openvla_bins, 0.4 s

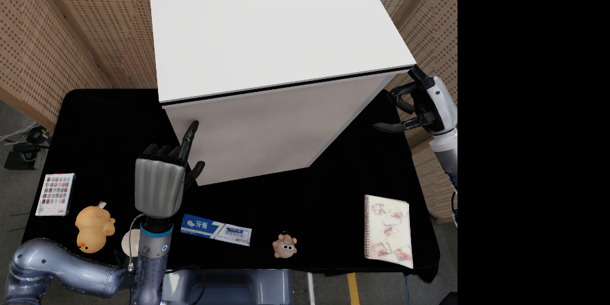R 288 -99 471, -99 3 -15, -2 -100 -7, 95, tips -12 80 134, -17 159 142, -21 85 84, -35 80 71, -51 87 61. L -62 -11 470, 48 -61 63, -2 -73 -69, 90, tips -18 83 133, -12 158 137, 6 84 83, 22 84 71, 39 90 64. Camera 886, 1 -38 -93

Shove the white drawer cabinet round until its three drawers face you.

125 132 127 129 126 127 253 128 128 128 128 128 128 128 128 128 128 128 128 128 128 128 124 128 128 128 128 127 255 128 128 128 128 128 128 128 128 128 128 128 128 128 128 128
